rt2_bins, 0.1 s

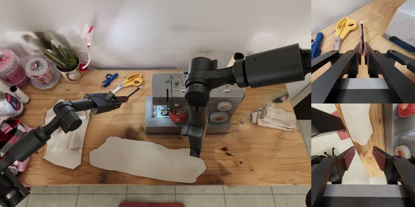R 275 -185 230, -5 -17 -98, 95 -31 0, 49. L 580 131 41, 49 -54 -69, -74 -68 0, 6. Camera 24 -28 1050, 47 0 -88, 1 -100 0

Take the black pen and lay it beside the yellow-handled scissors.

0 128 128 128 128 128 128 106 128 128 127 128 128 128 255
